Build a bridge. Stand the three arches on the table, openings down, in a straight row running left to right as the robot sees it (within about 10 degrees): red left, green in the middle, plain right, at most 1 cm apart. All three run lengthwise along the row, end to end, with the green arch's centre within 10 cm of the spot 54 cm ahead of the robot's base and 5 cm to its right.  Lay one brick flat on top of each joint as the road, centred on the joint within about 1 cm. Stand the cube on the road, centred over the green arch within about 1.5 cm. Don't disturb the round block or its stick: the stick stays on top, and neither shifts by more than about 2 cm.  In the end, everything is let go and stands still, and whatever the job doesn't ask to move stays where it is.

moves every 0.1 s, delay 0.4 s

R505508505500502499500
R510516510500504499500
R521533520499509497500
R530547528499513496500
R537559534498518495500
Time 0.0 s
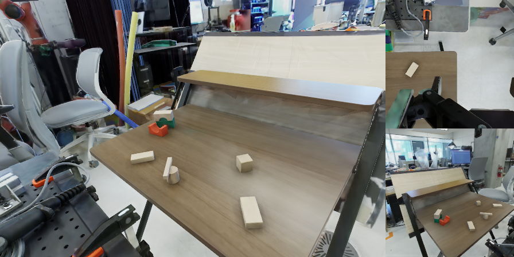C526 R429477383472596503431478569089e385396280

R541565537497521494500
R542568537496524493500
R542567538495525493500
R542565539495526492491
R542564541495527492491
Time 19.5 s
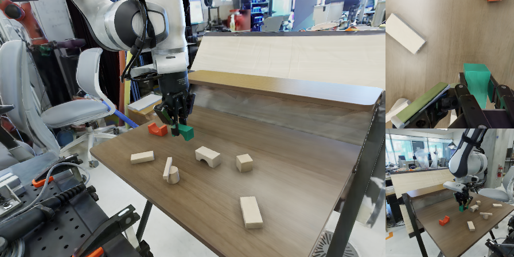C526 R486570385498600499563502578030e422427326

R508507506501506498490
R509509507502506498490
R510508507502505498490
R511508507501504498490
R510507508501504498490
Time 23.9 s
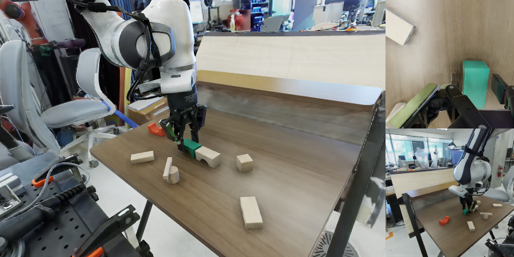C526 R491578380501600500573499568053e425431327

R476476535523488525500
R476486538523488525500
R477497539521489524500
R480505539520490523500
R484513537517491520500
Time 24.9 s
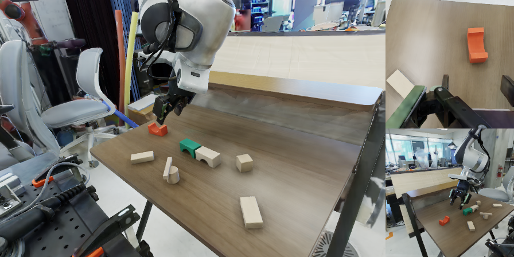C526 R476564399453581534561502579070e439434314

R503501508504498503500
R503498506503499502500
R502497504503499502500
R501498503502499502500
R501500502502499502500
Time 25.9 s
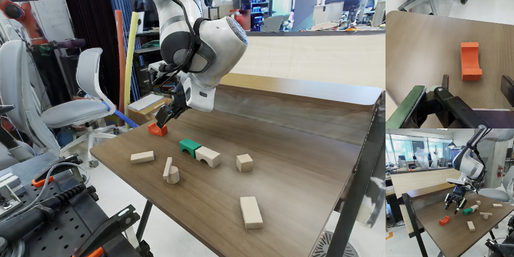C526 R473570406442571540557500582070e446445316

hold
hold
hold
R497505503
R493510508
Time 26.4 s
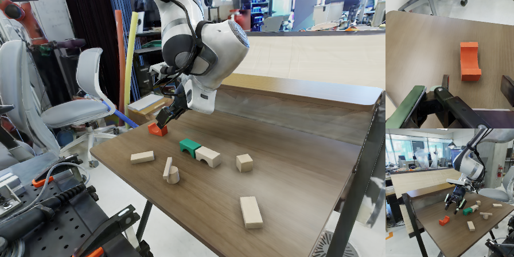C526 R473570407441570540557500582070e446447316

R489516511
R486520513
R487522513
R489521512
R491518510
R494516508
R497511505
R500508504
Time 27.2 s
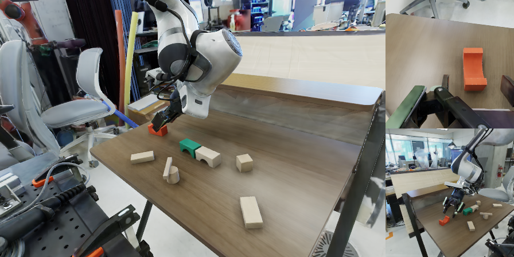C526 R468574409440569539556501583070e446449317

R502506503
R502505503
R502505503500501497460
R502505503500501497460
R501504502500501498460
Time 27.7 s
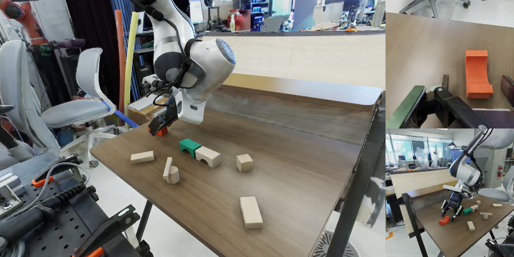C526 R466578410440569539556502583070e446451319

R499503501499500499460
R499502499499500499460
R500501498499500499464
R501501497499500500470
R501501497499500500470
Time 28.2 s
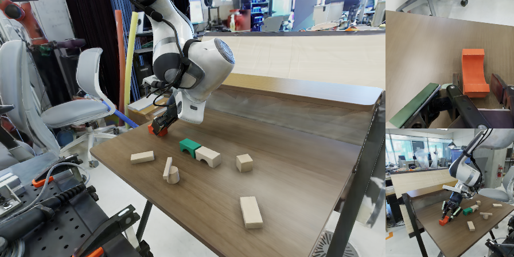C526 R466578412441570540557500582042e446451319

R501501497499500500470
R500501497
R500501497
R500501497
R500501497
R500490497
R500480497
R502476495493502491490
R501473494487503483490
R500474491481504476490
R497476487477504472490
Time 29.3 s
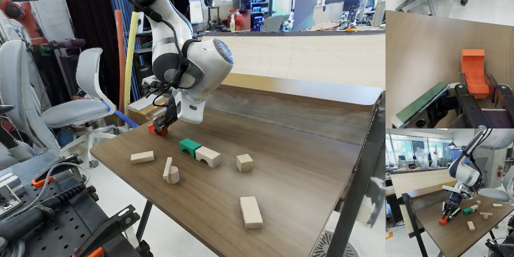C526 R466579412442571540557500582030e445450320

R497479483475505470490
R498483480474505470490
R500487478475506471490
R501489479475506472490
R503492480476506474490
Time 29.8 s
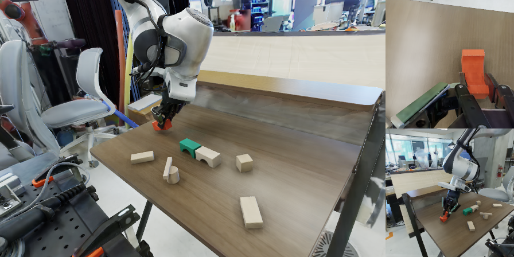C526 R470574411463588529560499580030e434439325

R504494482477506475490
R505496483479505476490
R505499483478505478490
R506502483478505479490
R508503485479505480490
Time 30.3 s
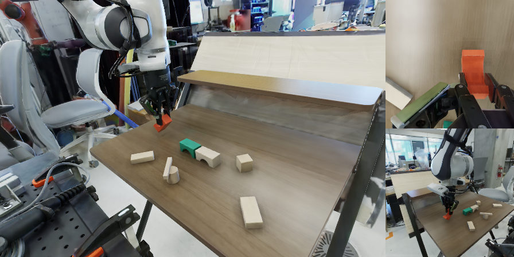C526 R472569406500600500565500576030e413431335

R510503488480504481490
R512504490481504482490
R512504491481504483490
R512504491482504483490
R512503492483503484490
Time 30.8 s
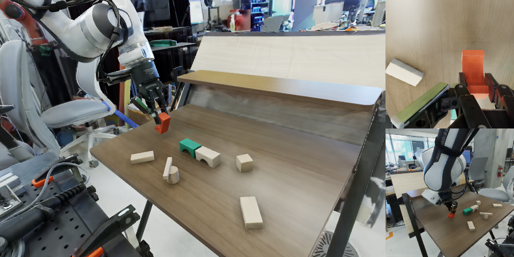C526 R472567401526594476569499573030e397434342

R512503492484502485490
R511505492486502488490
R510507493488502489490
R509512495491501492490
R507516496493501495490
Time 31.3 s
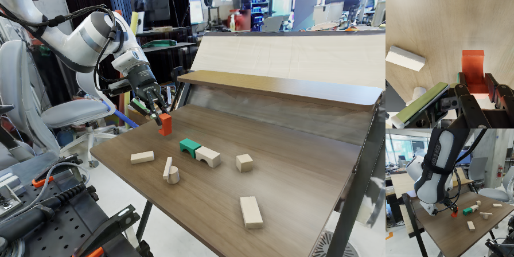C526 R474566398541581458572500569030e389443348

R506517497495501496490
R505516497496501497490
R504512497496501498490
R504508497496501499490
R504506496497501499490
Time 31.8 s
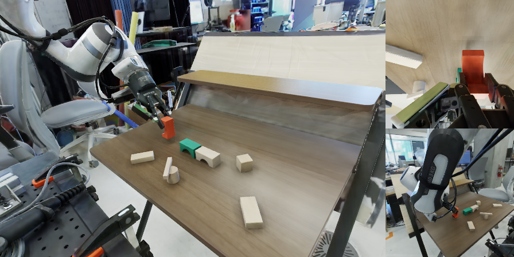C526 R476569397547573451573499569030e386450352

R503505496497501499490
R503505495497501499490
R503505495497501499490
R503505496
R502505498
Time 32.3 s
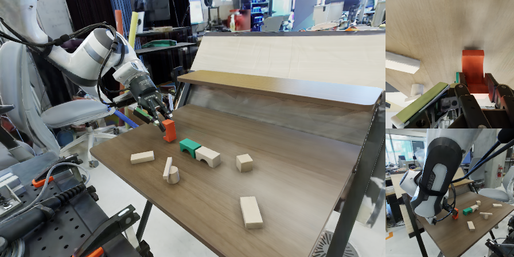C526 R476571398548572451573499569030e386453353

R500503500
R499501500
hold
hold
hold
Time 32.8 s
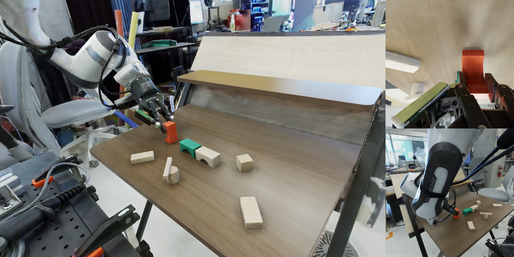C526 R477572396549570448573500568030e387454353

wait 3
R499499499500500500540
R499499499500500500540
R499499499500500501539
R499499499500500501530
R499499499500500501521
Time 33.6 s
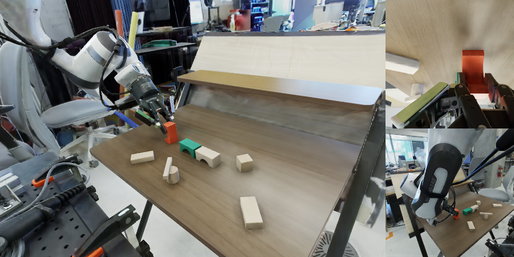C526 R477573397549570448573500568030e388455353

R499499499500500501512
hold
hold
hold
hold
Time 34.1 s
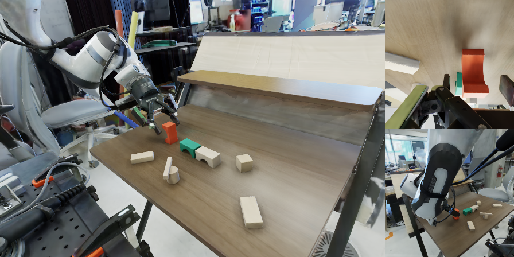C526 R477572397549570448573500568068e388454353

hold
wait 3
R500501501504500503500
R500501501507500507500
R501501502515499513500
R500501501521500519500
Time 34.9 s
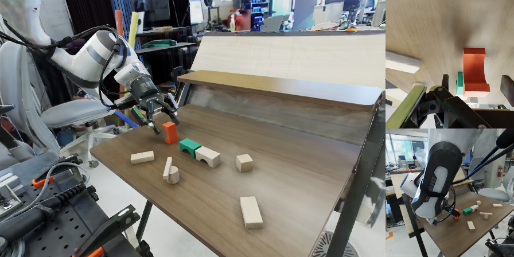C526 R477572396548571448573500568070e388454353

R499500499526500524500
R497498498528501527500
R496497498529501528500
R495496498530501528500
R495497498530501527500
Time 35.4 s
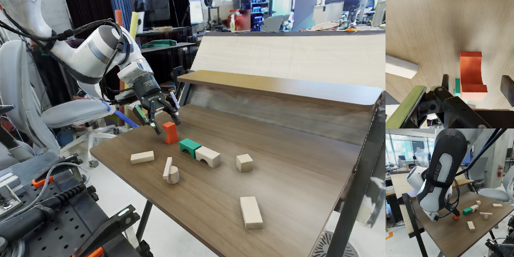C526 R478573397540581458572500569070e393447349

R496498498530501526500
R498500497529501525500
R499502497529501524500
R500504497528502524500
R501506497527502524500
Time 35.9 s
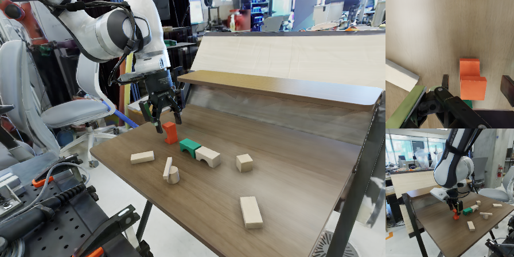C526 R477572398506599491572502569070e412433336

R500508497525502523500
R500511499523502522500
R500514502520502520500
R502516505517503518500
R503517507514503515500
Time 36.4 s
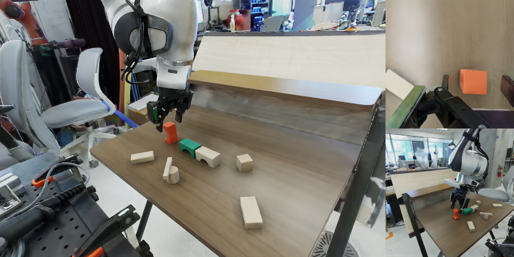C526 R477570397474593527571500570070e432430319

R503517508512503513500
R503517507508503510500
R504516506504504507500
R504516505502504505500
R503515505501504504500
